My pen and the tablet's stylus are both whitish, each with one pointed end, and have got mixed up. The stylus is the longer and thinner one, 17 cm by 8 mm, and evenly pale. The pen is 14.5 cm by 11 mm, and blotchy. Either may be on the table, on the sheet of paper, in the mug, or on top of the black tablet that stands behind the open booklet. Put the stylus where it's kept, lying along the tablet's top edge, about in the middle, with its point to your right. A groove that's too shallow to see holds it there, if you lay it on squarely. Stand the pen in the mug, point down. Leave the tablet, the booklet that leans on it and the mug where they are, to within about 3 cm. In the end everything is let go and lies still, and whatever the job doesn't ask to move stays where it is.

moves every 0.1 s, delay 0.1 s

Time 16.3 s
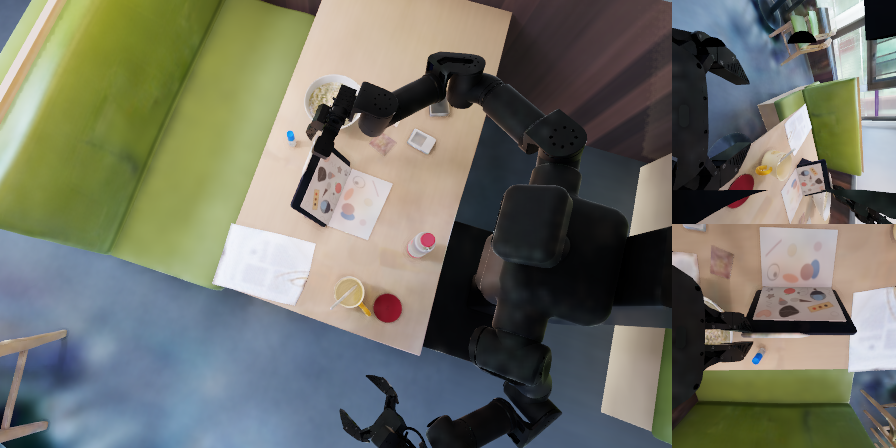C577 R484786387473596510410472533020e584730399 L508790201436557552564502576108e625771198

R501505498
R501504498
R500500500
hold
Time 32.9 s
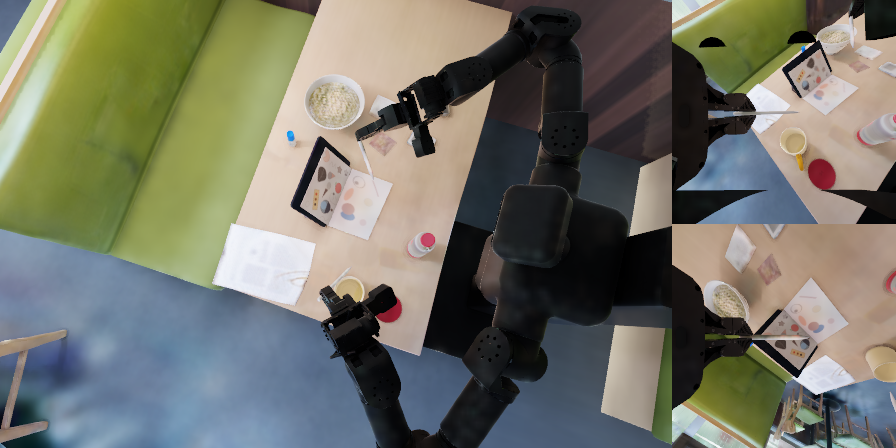C577 R516761377443582502425449458005e632711417 L492757264467588535537546419008e547734174

L482507529513494488493e486515520
L478510538515493484493e481517528
L476511548516492482493e477516535
L475513557515492480493e474514542
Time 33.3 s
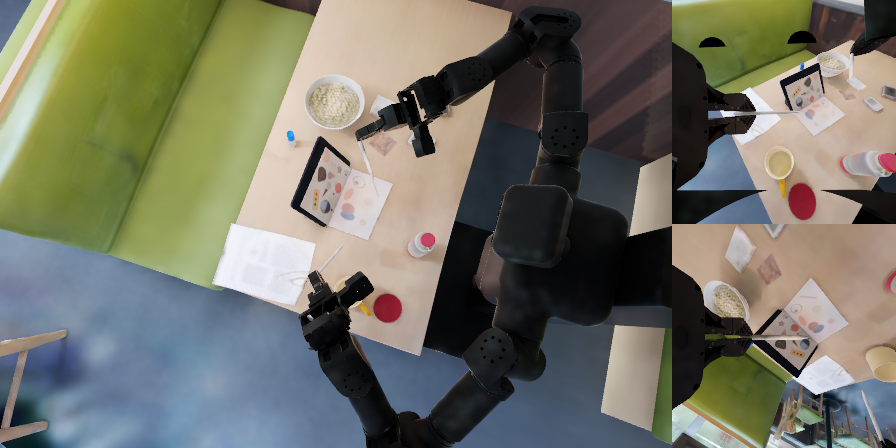C577 R516761377443582502425449458005e632711417 L485760279480584550553552433008e540741185

L477515564513492479493e473510549
L480517569511492479493e473504554
L484519572507492480493e474498557
L487520572503493482493e476491560
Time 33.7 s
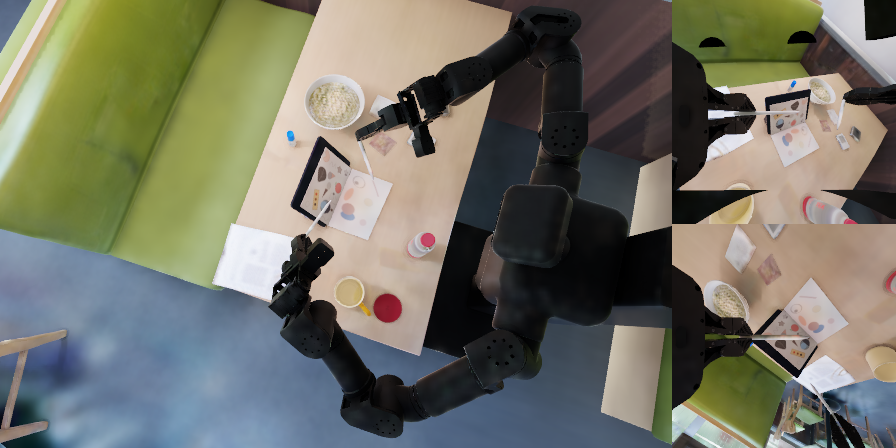C577 R516761377443582502425449458005e632711417 L476766306498577564575544450008e529744205

L491520569499493485493e480485560
L493519561496492488493e485481558
L495517553494493491493e489479554
L494515543493493494493e493477549
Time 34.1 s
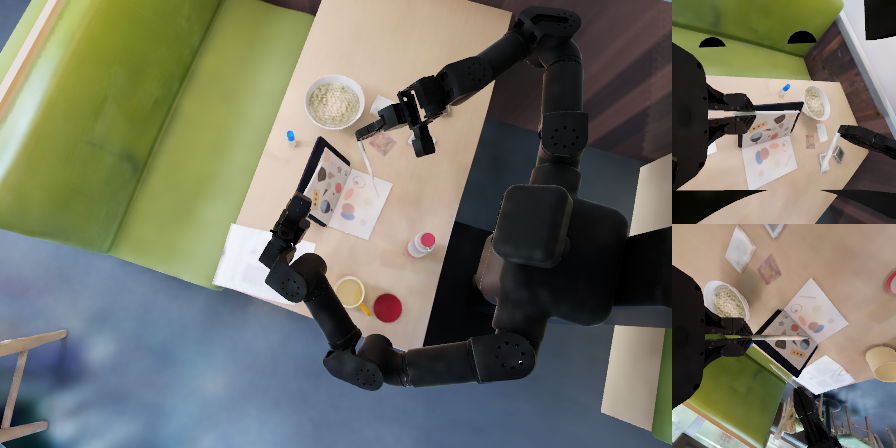C577 R516761377443582502425449458005e632711417 L474774334508577564587526459008e522739229

L493512533493493497493e497478541
L492509523493494499493e499481533
L493506515494495500493e501485525
L495503508497497500493e501491514
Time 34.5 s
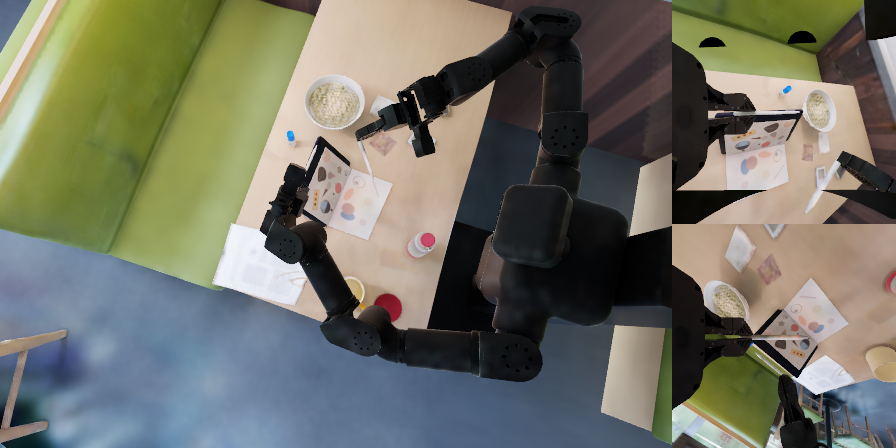C577 R516761377443582502425449458005e632711417 L472779347506582557592518464008e520731245

L497501502e500496505
L497501499
hold
hold
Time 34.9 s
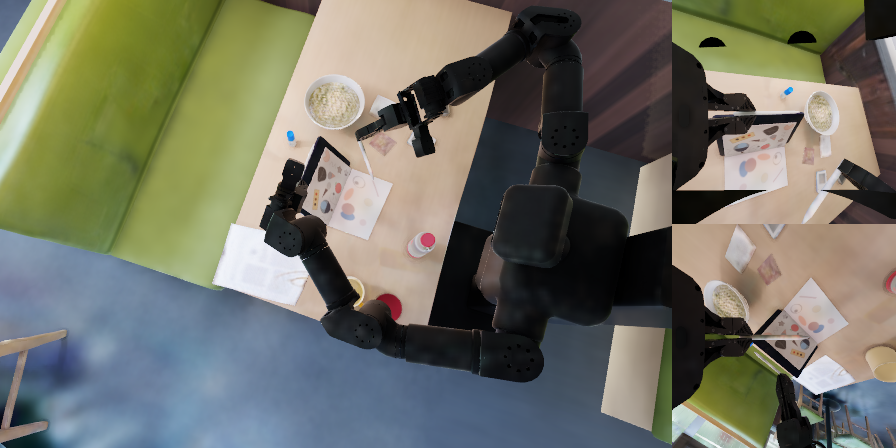C577 R516761377443582502425449458005e632711417 L471779349505583556592517466008e520729248

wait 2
L500501501
L500503501
L500505501
L499506501
L500507500
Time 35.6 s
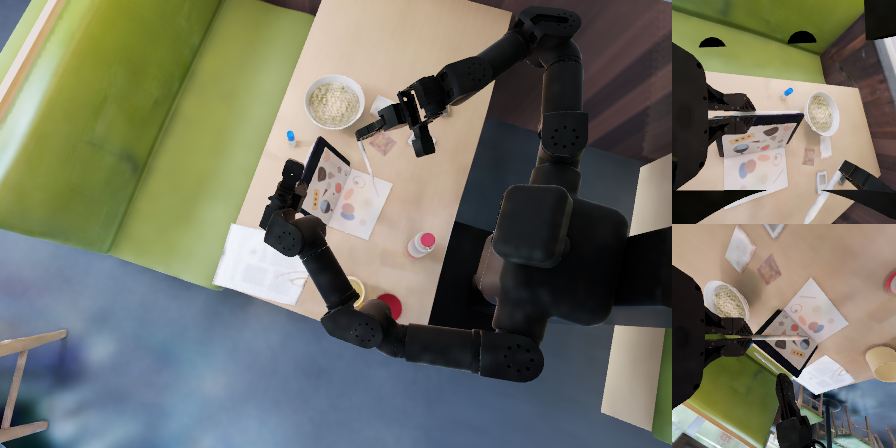C577 R516761377443582502425449458005e632711417 L470780349505583556592518466008e521729248

L500506500
L500506500
L500505500
L500506500
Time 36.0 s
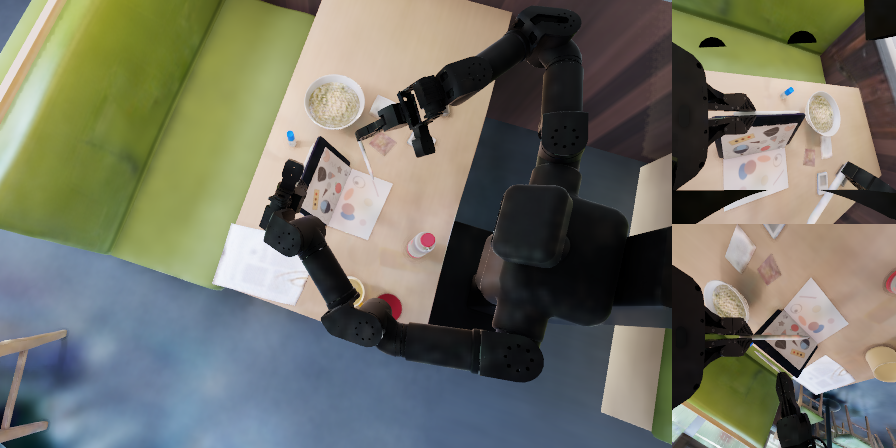C577 R516761377443582502425449458005e632711417 L470781349505583556592518466008e521730249

L500506500e499497499
L501507499e499497498
L498505497
L498505498
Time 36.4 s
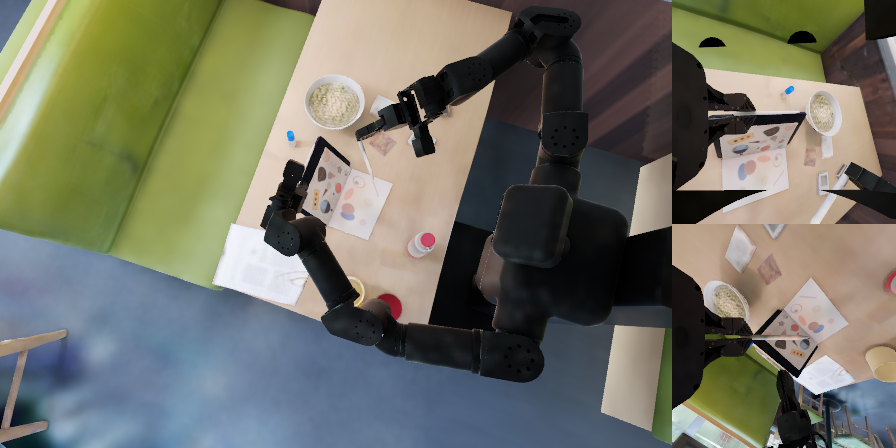C577 R516761377443582502425449458005e632711417 L471783350505583556592517466008e521729249

L500500500
L500500500
hold
hold
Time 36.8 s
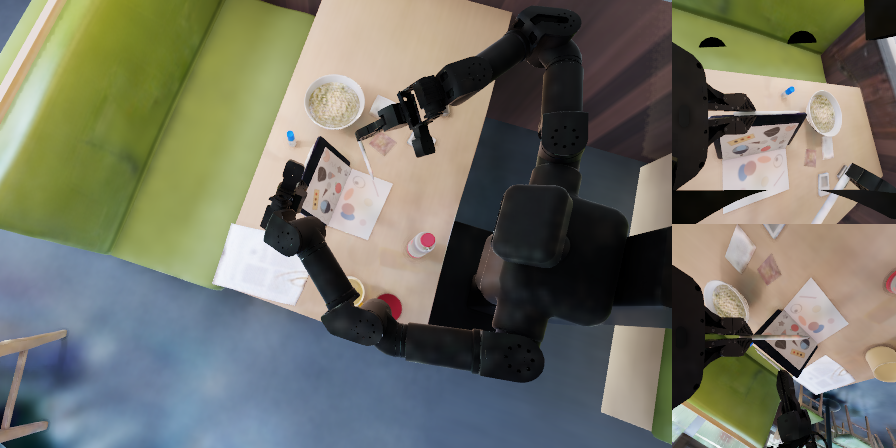C577 R516761377443582502425449458005e632711417 L470783350505583556592518466008e521729249

hold
hold
L500500500500500500514
L500499500500500500513
L500499500500500500511
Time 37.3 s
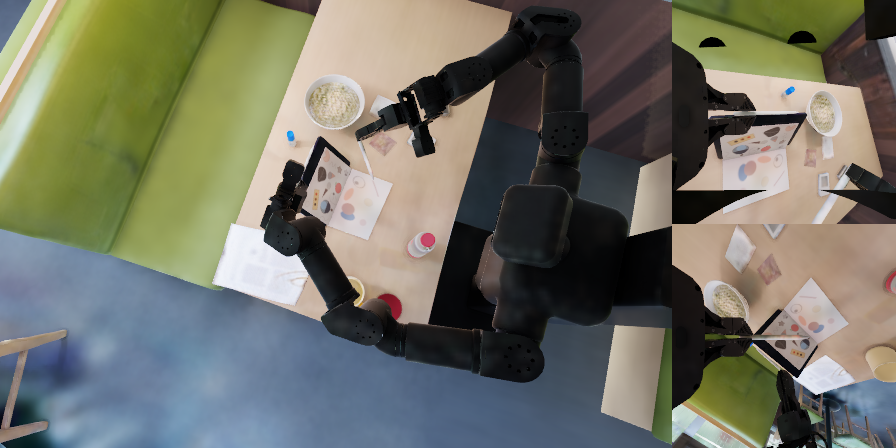C577 R516761377443582502425449458005e632711417 L470783350505583556592518466012e521729249

L501499500500500500505
L501494499
L500488498
L497479494
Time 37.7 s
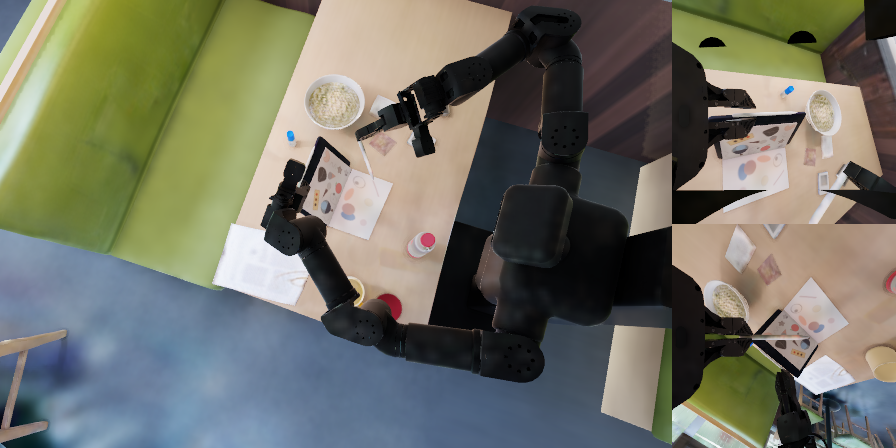C577 R516761377443582502425449458005e632711417 L471782350505583556592517465020e520728248

L497472491
L496469490
L498469490
L498480495
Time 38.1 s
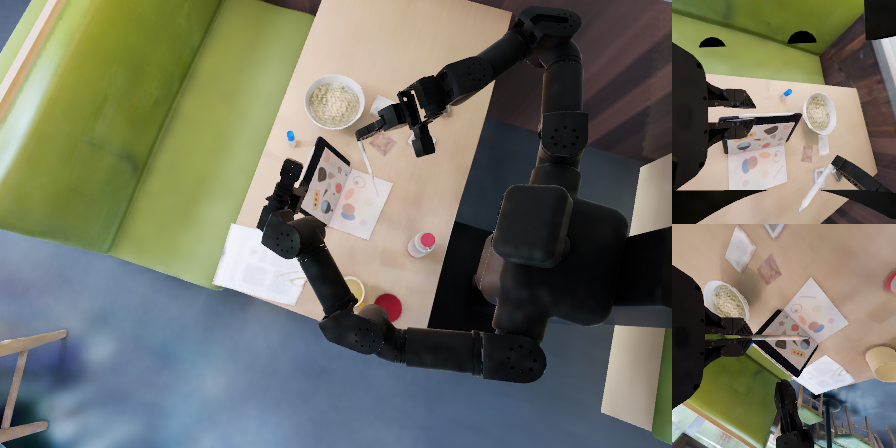C577 R516761377443582502425449458005e632711417 L470772346505583555592517466020e519725245

L498492499e498492496
hold
L497499497
L497499498
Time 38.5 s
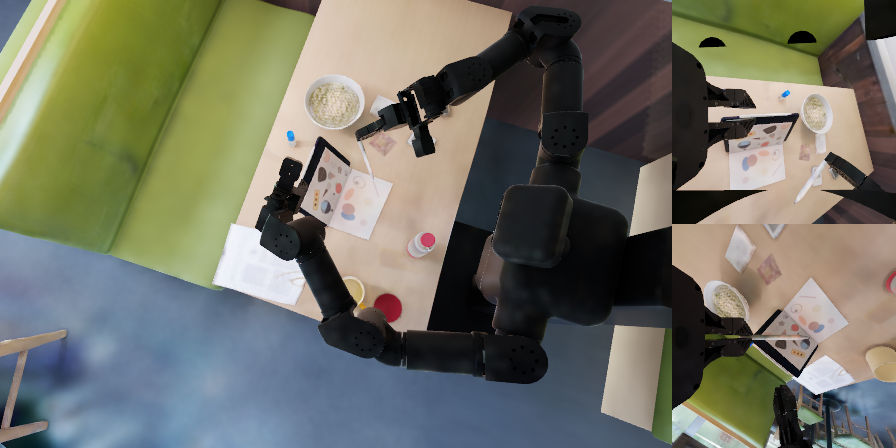C577 R516761377443582502425449458005e632711417 L470769345505583556592517466020e518722244

L498499499
hold
hold
L493499492501499500500e499501494
L477500469502494499500e497504478
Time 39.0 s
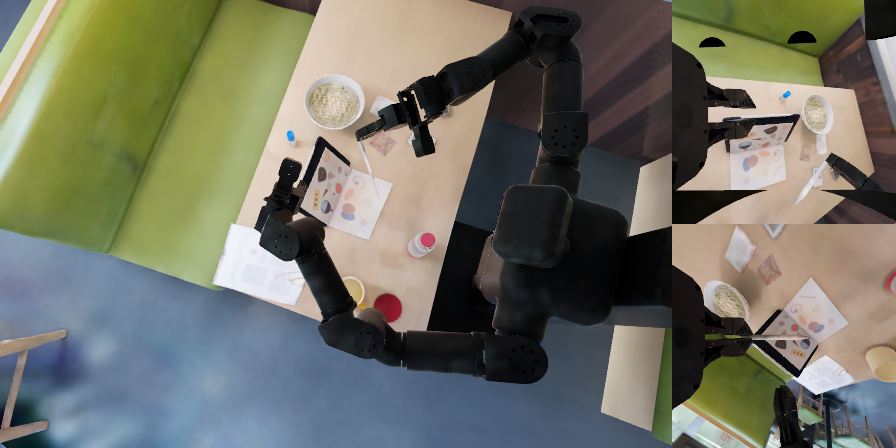C577 R516761377443582502425449458005e632711417 L470768345505583556592518466020e518722241

L457502437503487498500e497508457
L443503408503482498500e500509440
L441500388502479499500e506508430
L447496376502479501500e513506427
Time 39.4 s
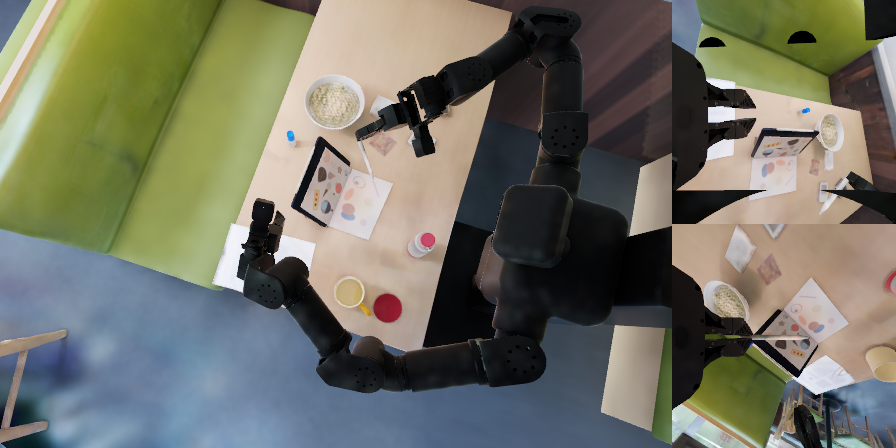C577 R516761377443582502425449458005e632711417 L451768315494581559597518486020e518724224

L457493374501480502500e520503429
L470492384499482503500e523499439
L483490409499486503500e522497453
L492493445499492502500e515498472
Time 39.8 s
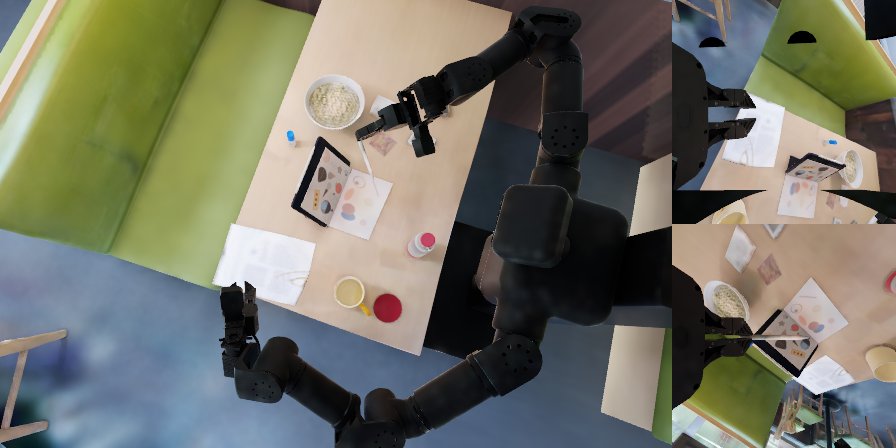C577 R516761377443582502425449458005e632711417 L434765265475580555597521513020e525725198

L498498480499497501500e506500490
L502501499
L502502501
L501502500
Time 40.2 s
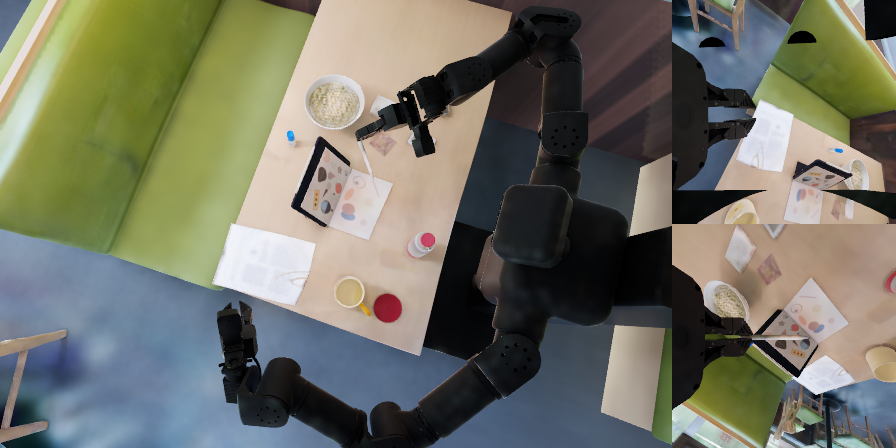C577 R516761377443582502425449458005e632711417 L433763256471580553596523518020e528724192

L500502499
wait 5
R495499497500499501496e496501500
R482495489501496505496e488504500
R465489476502490511496e477508500
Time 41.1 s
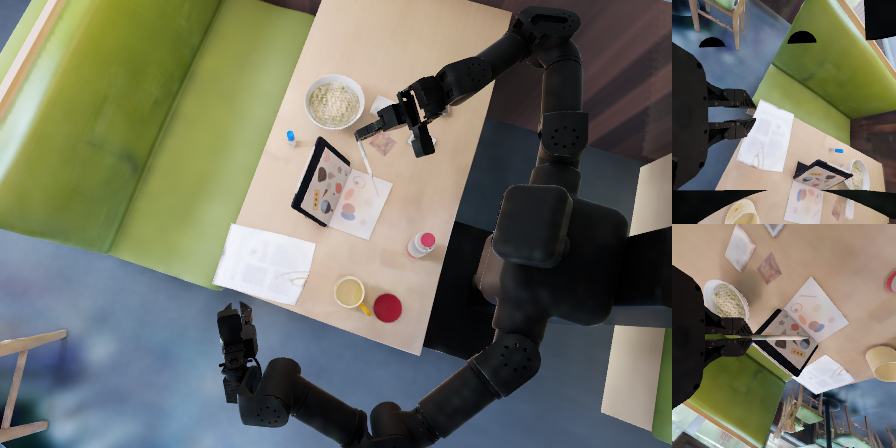C577 R514761376441581502426448457005e630711417 L433764256471580553596523518020e528724192

R453485460503485515496e466510498
R446481446504481518496e456511496
R444477428505476521496e448510491
R448476413507473523496e443507486
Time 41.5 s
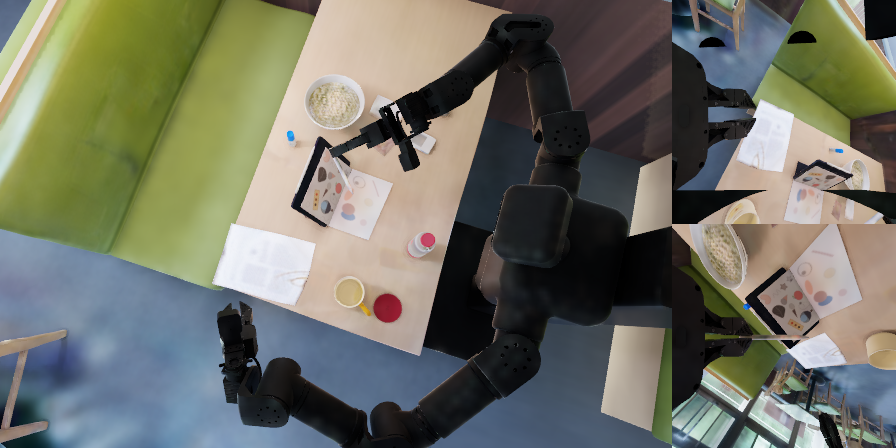C577 R494753358424564490454435439005e615715415 L433764256471580553596523518020e528724192

R458478398509469523496e438503480
R472483386511466522496e437498474
R488491382513464521496e438494468
R504502382515463520496e442490463
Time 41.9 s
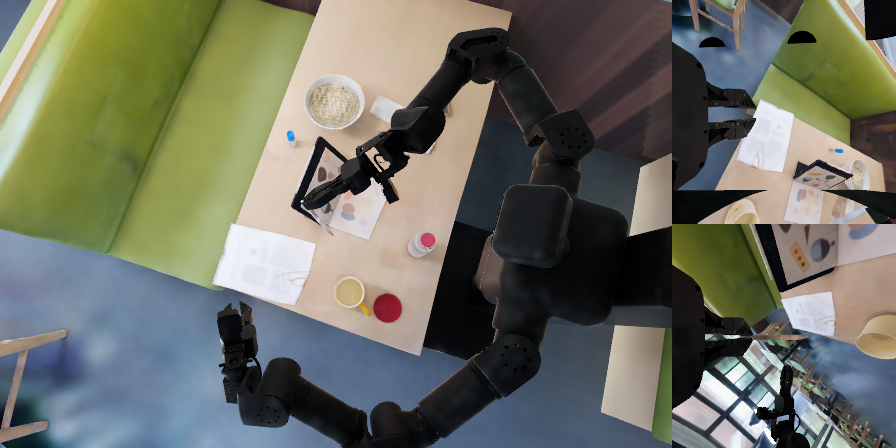C577 R479745315418540458510439422005e591716407 L433764256471580553596523518020e528724192

R517513391517463518496e448486460
R528524404518465515496e454484458
R531530421518468513496e462483459
R532534438518472510496e469484462
